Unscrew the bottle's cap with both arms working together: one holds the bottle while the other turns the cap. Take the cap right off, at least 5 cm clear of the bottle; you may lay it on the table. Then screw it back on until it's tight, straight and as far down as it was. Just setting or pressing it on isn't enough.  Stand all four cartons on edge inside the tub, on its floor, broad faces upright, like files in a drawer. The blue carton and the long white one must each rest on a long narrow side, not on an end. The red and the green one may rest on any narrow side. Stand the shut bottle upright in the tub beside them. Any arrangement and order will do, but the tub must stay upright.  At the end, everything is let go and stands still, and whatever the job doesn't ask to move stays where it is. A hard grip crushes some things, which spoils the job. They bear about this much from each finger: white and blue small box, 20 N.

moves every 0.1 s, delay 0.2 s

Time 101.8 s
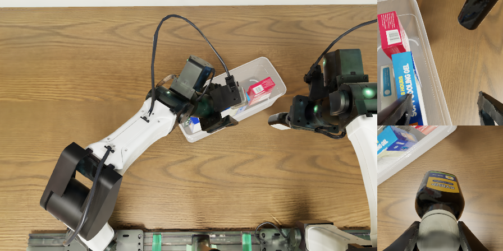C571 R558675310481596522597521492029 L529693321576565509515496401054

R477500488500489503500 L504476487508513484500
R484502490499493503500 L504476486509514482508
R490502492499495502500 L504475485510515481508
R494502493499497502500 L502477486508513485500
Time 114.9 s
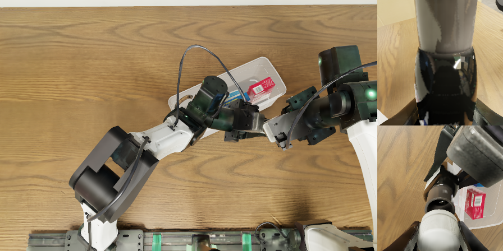C571 R553668307475595519457471585029 L550692311595530488483517403031

hold
hold
hold
hold
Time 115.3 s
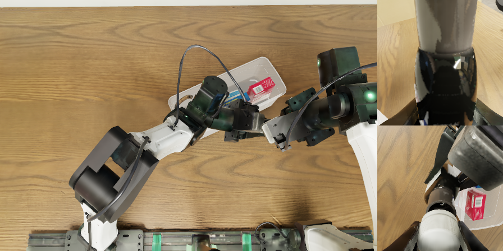C571 R553668307475595519457471585029 L550692311595530488483517403031

R500501500
hold
R499503501
R498504502
R497506501
R497508501
R498510501
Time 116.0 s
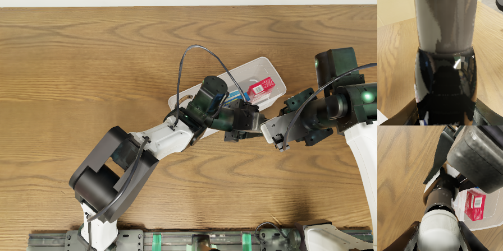C571 R552670307475595519456471585029 L550692311595530488483517403031

R497510502
R497510502
R498510502
R499507501
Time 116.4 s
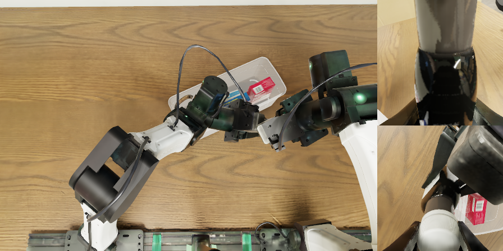C571 R551673308475595519456471585029 L550692311595530488483517403031

R499506501
R498507501
R498507500495516503500
R499506499490531507500
